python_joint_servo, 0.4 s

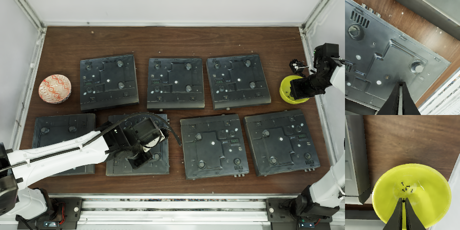R joints -8 114 80 -46 -5 -18, 402 -443 44, 18 5 -98, 19 -98 -1, 4. L joints -60 99 64 -44 0 -1, 175 104 58, 10 -16 -98, -85 -53 0, 4. Camera -1 6 861, 36 0 -93, 0 -100 0
right.servo_j([-0.139, 1.987, 1.396, -0.808, -0.085, -0.318])
right.gripper.move(0.004)
left.servo_j([-1.040, 1.727, 1.120, -0.768, -0.003, -0.017])
left.gripper.move(0.004)

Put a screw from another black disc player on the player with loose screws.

right.servo_j([-0.144, 1.984, 1.365, -0.718, -0.089, -0.295])
right.gripper.move(0.000)
left.servo_j([-1.051, 1.753, 1.113, -0.689, -0.001, 0.005])
left.gripper.move(0.000)
